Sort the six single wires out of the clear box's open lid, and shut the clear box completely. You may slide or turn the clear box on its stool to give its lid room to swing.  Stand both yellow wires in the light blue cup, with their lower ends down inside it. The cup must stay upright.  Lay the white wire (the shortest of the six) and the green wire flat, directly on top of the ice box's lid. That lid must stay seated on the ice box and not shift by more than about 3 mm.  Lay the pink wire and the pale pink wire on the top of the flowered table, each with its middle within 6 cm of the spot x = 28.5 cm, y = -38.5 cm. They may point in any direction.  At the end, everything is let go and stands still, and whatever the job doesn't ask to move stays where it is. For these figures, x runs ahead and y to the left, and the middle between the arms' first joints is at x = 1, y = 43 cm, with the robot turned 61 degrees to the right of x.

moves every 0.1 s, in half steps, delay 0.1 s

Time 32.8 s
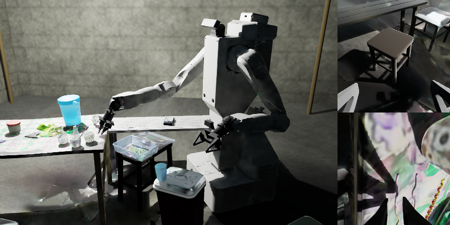C520 R391697680454587486416452476018e499651758 L538672582425537445441500581089e664675674

R540468547504490499500
R545484557504490499500
R548500562504490499500
R553506560505488498500
R553506558505486498500
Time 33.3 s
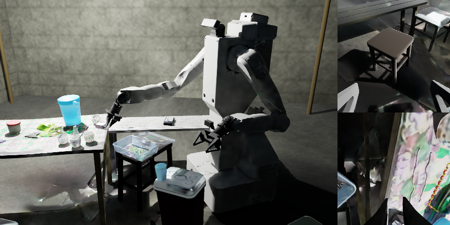C520 R403691690457589484417454468018e502655774 L538672582425537445441500581089e664675674

R529500536503492499500
R529500538503492499500
R541500540503490499500
R552496549503486499500
R532504541503492499500
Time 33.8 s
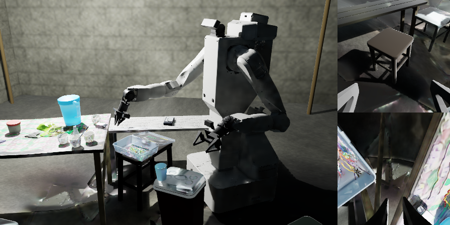C520 R415691699461590482420457458018e507658789 L538672582425537445441500581089e664675674

R529504543503494499500
R539498544503490499500
R550494548503486499500
R528502540503492499500
R530506541503492499500
